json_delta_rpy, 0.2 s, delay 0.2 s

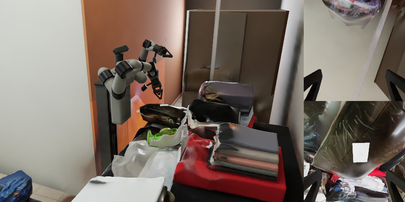R 265 57 216, 26 13 -96, -40 92 2, 89. L 282 252 471, 92 2 -39, -14 95 -29, 89. Camera 832 -1653 832, -32 88 -34, 94 34 0

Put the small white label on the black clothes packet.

{"right": {"grip": 1.00}, "left": {"grip": 1.00}}
